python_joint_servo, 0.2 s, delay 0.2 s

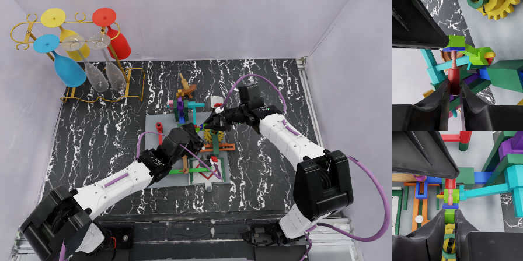R joints 16 108 74 -20 -62 -54, 374 -57 134, 1 92 -39, 100 1 5, 12. L joints -46 98 55 9 -3 86, 365 -4 131, 62 -55 -56, -43 35 -83, 13. Camera 73 -3 839, 37 -2 -93, -2 -100 1
right.servo_j([0.271, 1.887, 1.297, -0.355, -1.089, -0.934])
right.gripper.move(0.012)
left.servo_j([-0.802, 1.707, 0.957, 0.160, -0.056, 1.510])
left.gripper.move(0.013)

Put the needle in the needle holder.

right.servo_j([0.272, 1.879, 1.291, -0.333, -1.103, -0.931])
right.gripper.move(0.000)
left.servo_j([-0.823, 1.745, 0.981, 0.168, -0.051, 1.506])
left.gripper.move(0.000)
